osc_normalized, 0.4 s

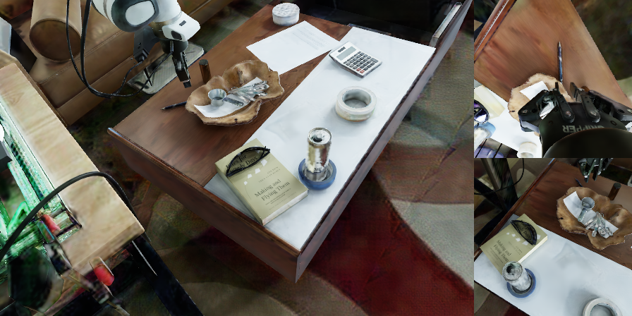R 509 172 93, 3 -3 -100, 51 86 -1, 34. Camera 158 -594 721, 33 53 -78, 76 -64 -11

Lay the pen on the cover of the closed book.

[-0.167, 0.103, -0.118, 0.004, 0.004, 0.019, 0.22]
